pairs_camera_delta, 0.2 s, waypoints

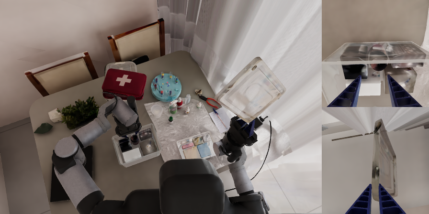R 325 45 872, 12 -50 -86, -53 -76 37, 14. L -152 143 1247, 1 42 91, 94 -32 13, 46. Camera 1320, 0 -40 -91

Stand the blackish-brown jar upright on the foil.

R: position x=+0 y=+0 z=+0 grip=-14 | L: position x=+4 y=+5 z=+11 rotation rx=-0.3 ry=-0.2 rz=-0.2 grip=+1
